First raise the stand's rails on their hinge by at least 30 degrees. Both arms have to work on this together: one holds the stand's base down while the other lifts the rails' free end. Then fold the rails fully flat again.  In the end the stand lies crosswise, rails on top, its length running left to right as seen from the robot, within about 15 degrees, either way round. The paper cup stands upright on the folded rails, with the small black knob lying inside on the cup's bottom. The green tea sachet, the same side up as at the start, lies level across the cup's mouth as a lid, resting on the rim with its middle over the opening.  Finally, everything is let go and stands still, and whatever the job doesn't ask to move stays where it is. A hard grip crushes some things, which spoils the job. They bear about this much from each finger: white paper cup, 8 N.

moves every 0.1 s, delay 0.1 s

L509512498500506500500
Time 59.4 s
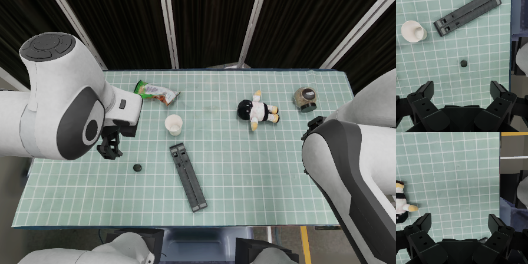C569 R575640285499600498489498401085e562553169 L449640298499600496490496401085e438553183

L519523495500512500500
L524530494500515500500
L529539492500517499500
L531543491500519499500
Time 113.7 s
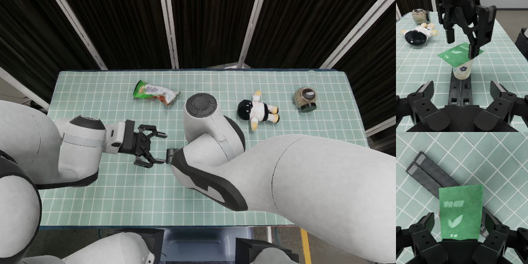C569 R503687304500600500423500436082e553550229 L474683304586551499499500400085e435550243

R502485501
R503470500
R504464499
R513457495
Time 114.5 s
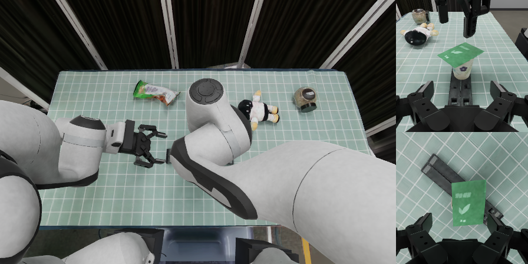C569 R507672308501600502422502438082e556547220 L474683304586551499499500400085e435550243

R519482487497498501500
R519485486497498501500
R518486486497498501500
R516487486498498501500
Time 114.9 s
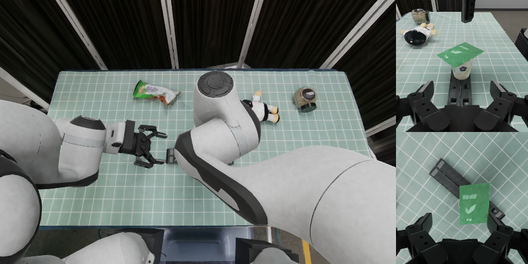C569 R511669308501600502422502438082e557546216 L474683304586550498499499400085e435550244

R514487485498497501500 L500500502
R513488485498497501500 L499500502
R512488485497498500500 L499500502
R512488485497498500500
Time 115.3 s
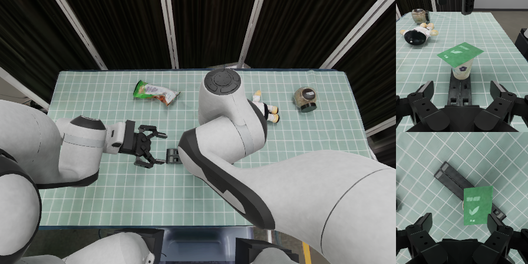C569 R513666308501600502422502438082e558546213 L474683304586550498499499400085e435550244

R510491486497498501500
R508493487498498501500
R506495487498498501500
R505495486498498501500
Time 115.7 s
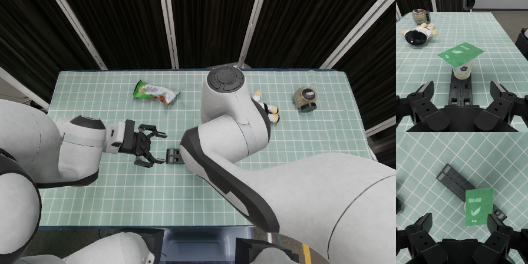C569 R514665308501600502422502438082e559546212 L474683304586550499499499400085e435550244

R505496486498498501500
R505496486498498501500
R505496488
R504496492
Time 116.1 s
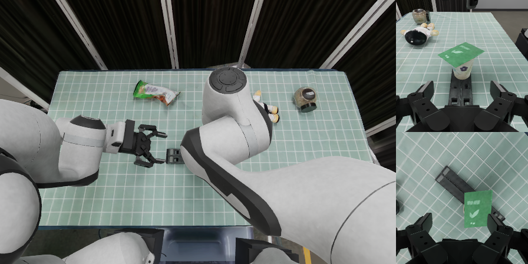C569 R515665305501600501422501437082e559546210 L474683304586550499499499400085e435550244

R502497496
hold
hold
R498502501
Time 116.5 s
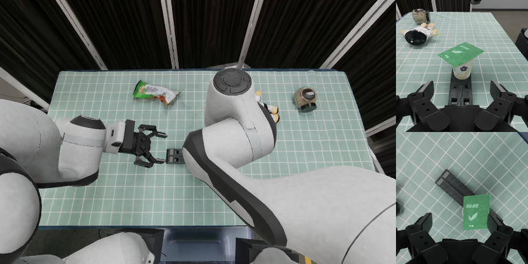C569 R516664304500600501423501436082e559545208 L474683304586550498499499400085e435550244

R498502501
R498502501
R499502502
R499502502
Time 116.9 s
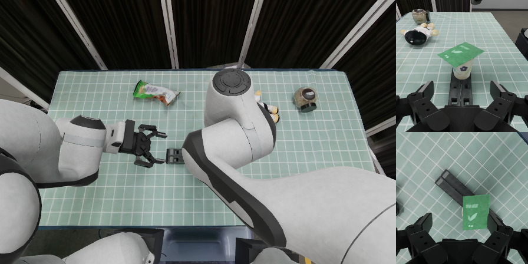C569 R516664304500600501423501436082e559545208 L474683304586550498499499400085e435550244

R499502502
R499502502
R498501502
R498500502
R498499502
R498499502
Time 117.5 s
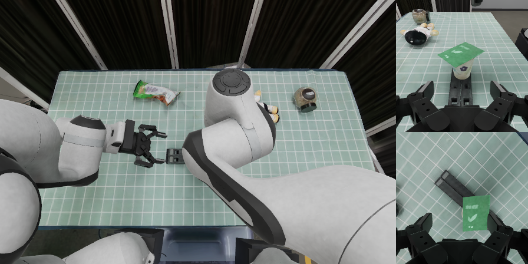C569 R516664304500600500423501436082e559545208 L474683304586550498499499400085e435550244

R498499502
R499499502
hold
hold
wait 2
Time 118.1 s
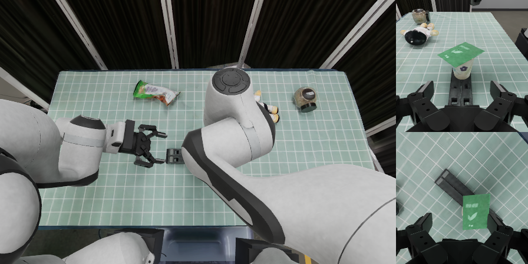C569 R516664304500600500423501436082e559545208 L474683304586550498498499400085e435550244

hold
hold
hold
hold
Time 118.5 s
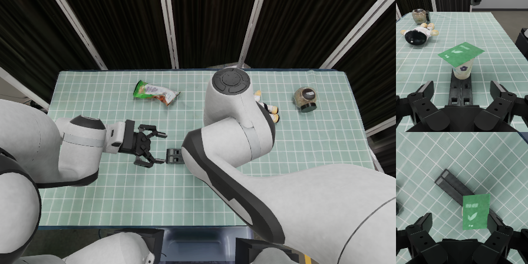C569 R516664304500600500423501436082e559545208 L474683304586550499499500400085e434550244

hold
hold
hold
hold
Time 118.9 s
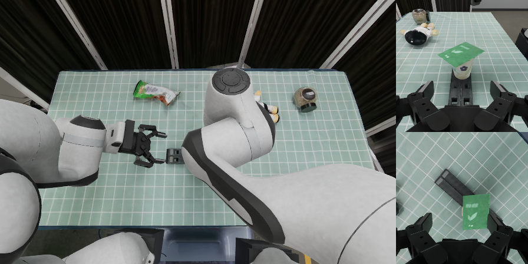C569 R516664304500600500423501436082e559545208 L474683304586550499499500400085e434550244

hold
hold
hold
hold
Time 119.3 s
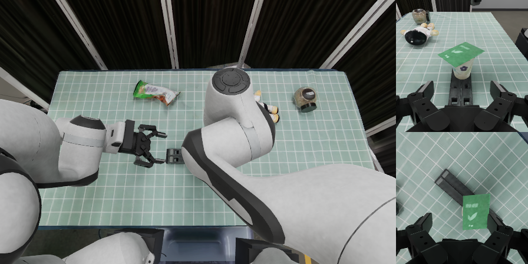C569 R516664304500600500423501436082e559545208 L474683304586550499499500400085e434550244

done
